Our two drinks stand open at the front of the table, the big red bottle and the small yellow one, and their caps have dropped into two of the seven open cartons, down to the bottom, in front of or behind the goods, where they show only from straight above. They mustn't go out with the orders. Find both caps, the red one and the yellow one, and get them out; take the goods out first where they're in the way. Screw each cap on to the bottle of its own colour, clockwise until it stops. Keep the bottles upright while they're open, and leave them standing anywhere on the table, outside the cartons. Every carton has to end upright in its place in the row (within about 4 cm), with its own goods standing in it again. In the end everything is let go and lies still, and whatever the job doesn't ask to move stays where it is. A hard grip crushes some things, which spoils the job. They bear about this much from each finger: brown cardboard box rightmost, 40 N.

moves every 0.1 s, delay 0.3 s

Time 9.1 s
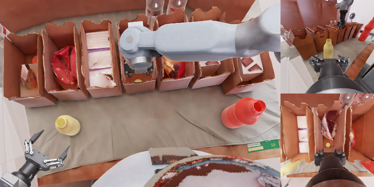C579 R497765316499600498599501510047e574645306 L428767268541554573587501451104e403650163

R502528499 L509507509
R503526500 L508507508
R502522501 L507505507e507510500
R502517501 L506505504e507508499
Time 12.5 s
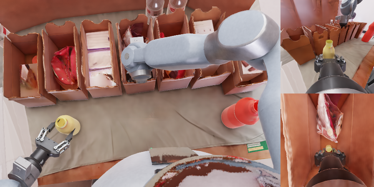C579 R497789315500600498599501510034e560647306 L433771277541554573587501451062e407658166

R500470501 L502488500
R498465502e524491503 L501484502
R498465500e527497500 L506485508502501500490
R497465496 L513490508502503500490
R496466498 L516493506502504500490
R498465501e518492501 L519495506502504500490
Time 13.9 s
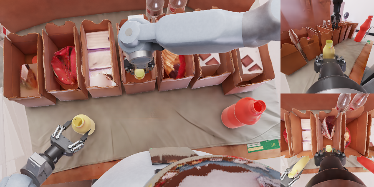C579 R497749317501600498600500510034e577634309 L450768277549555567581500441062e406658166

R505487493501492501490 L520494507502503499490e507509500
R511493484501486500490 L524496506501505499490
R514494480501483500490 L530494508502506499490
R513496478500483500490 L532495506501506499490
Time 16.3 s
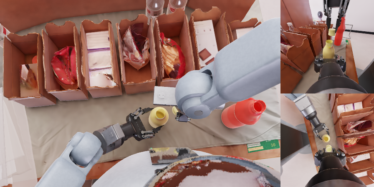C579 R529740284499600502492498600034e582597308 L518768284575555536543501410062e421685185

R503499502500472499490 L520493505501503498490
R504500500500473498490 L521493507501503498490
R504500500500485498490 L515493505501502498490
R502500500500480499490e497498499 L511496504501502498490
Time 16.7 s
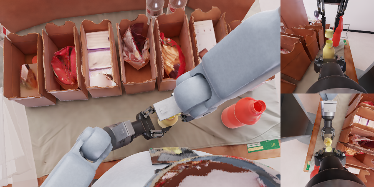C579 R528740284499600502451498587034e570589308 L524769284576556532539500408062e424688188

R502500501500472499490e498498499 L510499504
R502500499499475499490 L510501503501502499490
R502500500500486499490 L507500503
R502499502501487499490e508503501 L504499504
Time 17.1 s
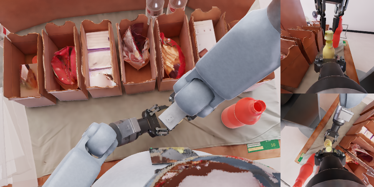C579 R529740284500600502425498566034e564585308 L529769285578555530536500407062e426691191

R501499501500483499490e512505502 L503500503
R499500498499483499490 L503502502
R499500499500483500490 L503502502
R501500501500482499490e505502500 L503501503
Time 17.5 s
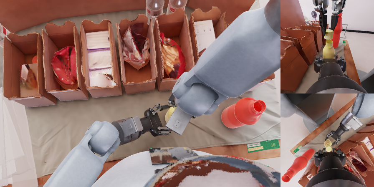C579 R529740285501600503411499546034e562584307 L530771285578555530535500406062e428692192

R503499500500490499490e512505502 L502500503
L501500502
hold
hold
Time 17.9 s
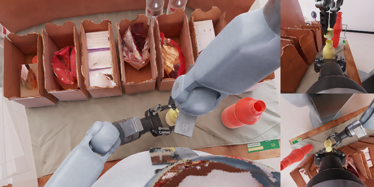C579 R529740285501600502403501526034e562585307 L531772285578555530535500406062e428692193

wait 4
R501505500
R503510499
R503514499e519524506
R501513500e525526506
R499510499
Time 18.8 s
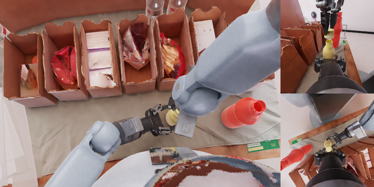C579 R530741284501600502403500526034e565587308 L531772286579554530535501406062e428692193

R499507500
R499506500e517517502
R499507500e522520501
R499508500
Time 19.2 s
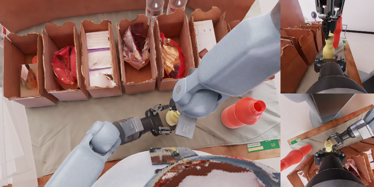C579 R530745284501600503403500526034e571595310 L531772286579554530535501406062e428692193

R499508500
R499505500e512513500
R499502500e512510499
hold
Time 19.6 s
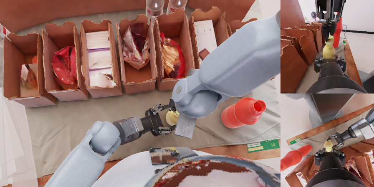C579 R530748284501600503403500526034e576600310 L531772286579554530535501406062e428692193

hold
hold
hold
R499502500
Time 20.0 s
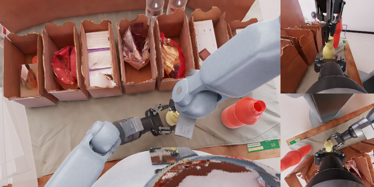C579 R530748284501600503403500526034e579603310 L531772286579554530535501406062e428692193

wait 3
R499500500
R499499500
R500499500500508500490
R500499500500517500490
R499501499500520500490
R499503499500520501490e523521495
R500503500500520501490e522520495
R499503500500519500490
R499503500500517500490
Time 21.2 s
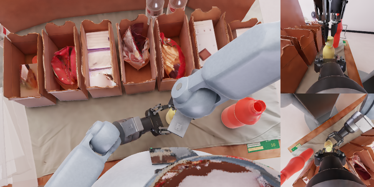C579 R530748284502600502414500551034e584607310 L531772286579554530535501406062e428692193

R500501500500516500490e476482505
R500499500500516500490
R500498500500517500490
R500499500500518500490
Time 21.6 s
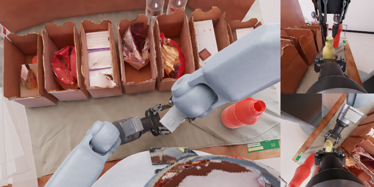C579 R530748284502600502431500573034e584607310 L531772286578554530535501406062e428692193

R500501500500519500490
R500502500500519500490e495498501
R500503500500519500490e498501501
R500503500500520500490
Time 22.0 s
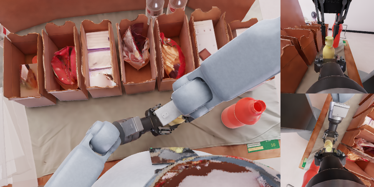C579 R530748284503600501454500589035e580604310 L531772286579554530535501406062e428692193

R500502500500520501490
R500502500500520501490e505504499
R500500500500520500490e498499500
R500499500500519500490
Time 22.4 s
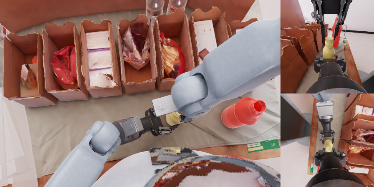C579 R530748284503600500482500598034e581605310 L531772286578554530535501406062e428692193

R499500500500519500490
R499502500500520500490e496499501
R499503500500520500490e490495502
R500502500501519500490
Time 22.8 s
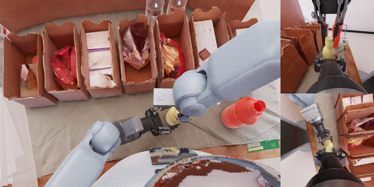C579 R531748284503600499511500599034e583606310 L531772286579554530535501406062e428692193

R500502500500520500490
R499503500500520500490
R499503500500520500490e506507499
R500503500500520500490e508508498
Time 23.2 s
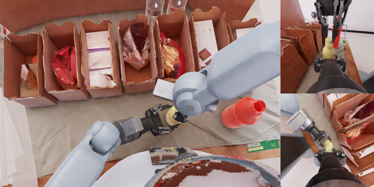C579 R531749284502600499540500592035e584607310 L531772286579554530535501406062e428692193

R500502500500520500490
R500503500500520501490
R500503500500520501490
R500501500500520500490
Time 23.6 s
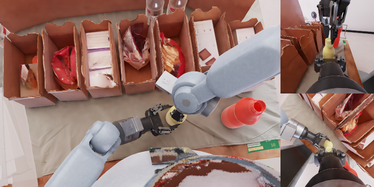C579 R531750284502600498565500576035e588611309 L531772286578554530535501406062e428692193

R500498500500521500490
R500498500500520500490
R500500500500519500490
R499502500500519500490
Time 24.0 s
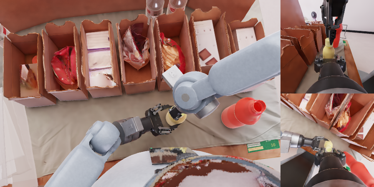C579 R530750284501600498585500553034e593614308 L531772286578554530535501406062e428692193

R499504500500518500490e514517493
R500504500500517500490e514518492
R500502500500518500490
R500500500500520500490
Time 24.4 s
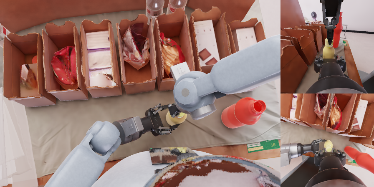C579 R530750283501600498596500528034e597618306 L531772286578554530535501406062e428692193

R500499500500520500490
R500499500500520500490
R500500500500520500490e517519487
R500500500500500500490
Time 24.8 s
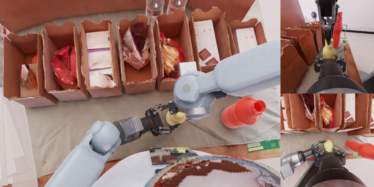C579 R530750283500600497600500500034e602624303 L531772286578554530535501406062e428692193

R500500500500500500490
R500500500500504500490
hold
hold
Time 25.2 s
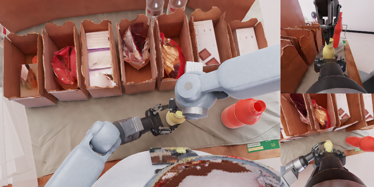C579 R530750283500600498599500488035e606628300 L531772286579554530535501406062e428692193

Re497496503
Re497496503
hold
hold
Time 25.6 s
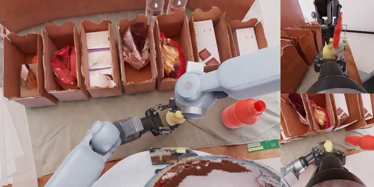C579 R530750283499600497599500485035e606628300 L531772286579554530535501406062e428692193

hold
R500500500500505500490
R500501500500511500490
R500500500500500500490
R500500500500500500490
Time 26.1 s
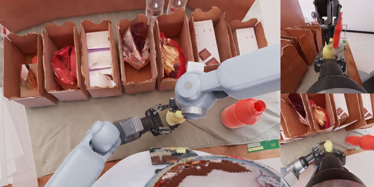C579 R530750283500600498599500484035e606627301 L531772286579554530535501406062e428692193

hold
hold
hold
hold
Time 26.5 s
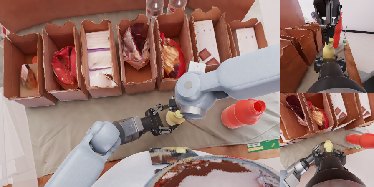C579 R530750284500600498598500479035e606628300 L531772286579554530535501406062e428692193

R500500500500500500522
R500500500500500500522
R500500500500500500518
R500500500500500500506
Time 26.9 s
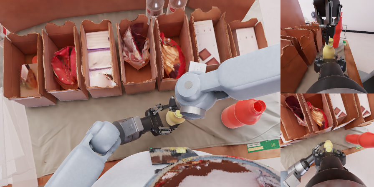C579 R530750284500600498598500479037e606628300 L531772286579554530535501406062e428692193

hold
hold
hold
hold
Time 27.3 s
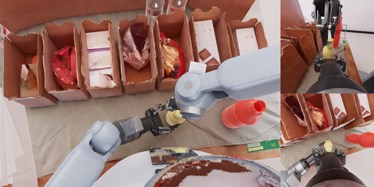C579 R530750284500600498598500479056e607627300 L531772286579554530535501406062e428692193

R500485500
R500470500
R498464501e516492491
R505471497502497501500e521496486 L499491500
R510477491503494502500 L497483500
R518487487505491502506 L489483501501498499490
R522495486507490502506 L482487503501496499490
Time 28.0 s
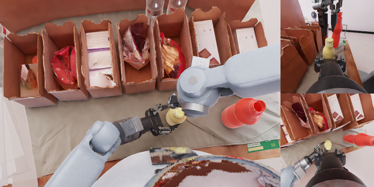C579 R531738284499600499598501480056e612623297 L530772285578555530535500406062e427691192

R525499481506489501509 L475495502501496499490
R524499481506489502506 L474495502501496499490
R525499482506489502507 L472496503501495500490
R525499481506490502505 L473496502501495499490
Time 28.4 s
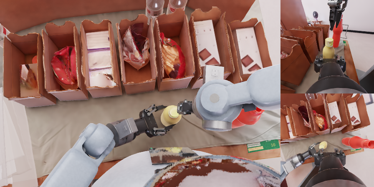C579 R540735280496600509600505494062e622619290 L523768285577555533539500408062e424688189

R524499483506490502507 L474495502501496499490
R525499481505490501505e524487467 L472497502500496500490
R524499483506490501507e525487461 L473496503501495499490
R524500483506490502505 L473496503501495499490e496490488
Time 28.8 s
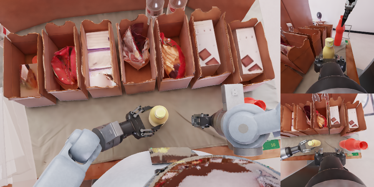C579 R550735275490598518599508510070e632615278 L511768284575555537545500411062e419684184

R522500484505492502506 L472498501500496500490
R519500487504493501500 L472497501501496500490
R515500490503494501500 L472496502501496499490
R514500492503495501500 L473497502501495499490
